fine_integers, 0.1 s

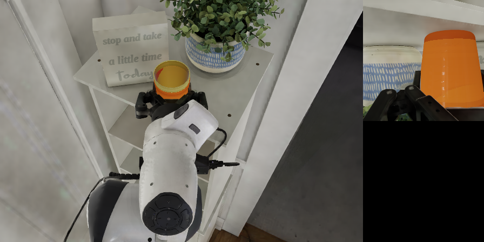R 590 114 563, 92 21 -34, -22 98 1, 70. Camera 141 -3 1131, 54 11 -83, 22 -98 1
58953,11378,56321,-2048,19058,1528,7012

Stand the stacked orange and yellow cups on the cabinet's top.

58953,11389,56319,-2051,19058,1508,8800
